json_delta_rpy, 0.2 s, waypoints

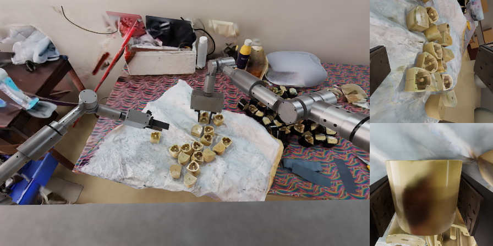R 632 -115 32, -15 3 -99, -19 -98 0, 46. L 522 83 125, -1 -89 -46, -44 -41 80, 78. Base. Camera 87 -3 758, 59 -1 -81, -2 -100 0

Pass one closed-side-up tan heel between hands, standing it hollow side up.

{"right": {"position": {"x": -1.9, "y": 3.5, "z": 44.3}, "grip": 0.01}, "left": {"position": {"x": -1.4, "y": -8.8, "z": 3.4}, "rotation": {"roll": -6.8, "pitch": 6.8, "yaw": 3.1}}, "base": {"forward": -0.7, "left": 0.4, "turn_left": 0.0}}
